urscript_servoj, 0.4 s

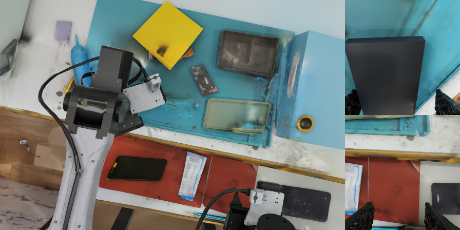R joints 2 79 67 -57 0 -1, 306 -137 150, 34 2 -94, 4 -100 0, 51. L joints 1 133 120 -81 0 58, 434 162 67, -8 0 -100, -84 -54 7, 70. Camera 531 34 831, -13 2 -99, 20 -98 -5
servoj([0.0411, 1.3815, 1.1607, -0.9932, -0.0050, -0.0097]) # right
rq_move(118) # right
servoj([0.0226, 2.3244, 2.1016, -1.4209, 0.0018, 1.0102]) # left
rq_move(65) # left

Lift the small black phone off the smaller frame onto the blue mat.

rq_move(116) # right
servoj([0.0226, 2.2957, 2.0945, -1.3804, 0.0017, 1.0103]) # left
rq_move(66) # left
